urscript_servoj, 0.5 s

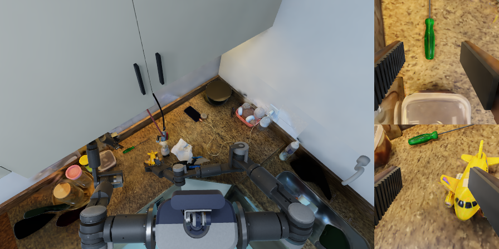R joints -29 113 -3 -75 14 60 88, 416 267 114, 56 60 -57, 51 -80 -33, 64. L joints -126 -78 88 -103 -32 126 43, 531 464 155, 17 -27 -95, -84 -54 0, 54. Camera -87 35 1383, 53 -1 -85, -2 -100 0
servoj([-0.5071, 1.9652, -0.0445, -1.3088, 0.2520, 1.0510, 1.5409]) # right
rq_move(37) # right
servoj([-2.1908, -1.3648, 1.5383, -1.7978, -0.5661, 2.2048, 0.7479]) # left
rq_move(71) # left

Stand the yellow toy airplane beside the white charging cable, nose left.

servoj([-0.6552, 1.9638, -0.1265, -1.4406, -0.0132, 1.3054, 1.2290]) # right
rq_move(29) # right
servoj([-2.1975, -1.3682, 1.5360, -1.7977, -0.5644, 2.2088, 0.7487]) # left
rq_move(67) # left
